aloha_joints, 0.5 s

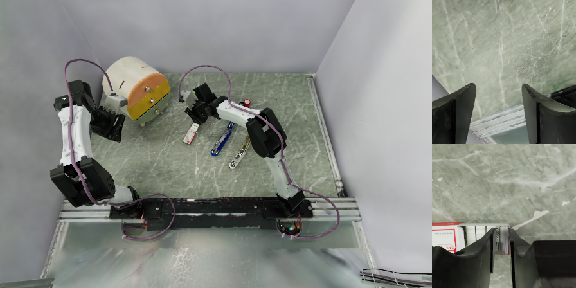R joints 40 131 101 -20 -15 -21, 413 79 40, 31 59 -74, 91 -42 5, 15. L joints 19 81 78 -74 13 43, 246 377 178, 29 -15 -94, -42 -91 2, 52. Camera -185 -7 936, 46 -1 -89, -1 -100 1
[0.339, 1.413, 1.354, -1.290, 0.233, 0.750, 0.60, 0.692, 2.284, 1.756, -0.349, -0.266, -0.368, 0.18]

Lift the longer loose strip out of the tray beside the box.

[0.339, 1.413, 1.354, -1.290, 0.233, 0.750, 0.61, 0.652, 2.342, 1.844, -0.433, -0.368, -0.329, 0.16]
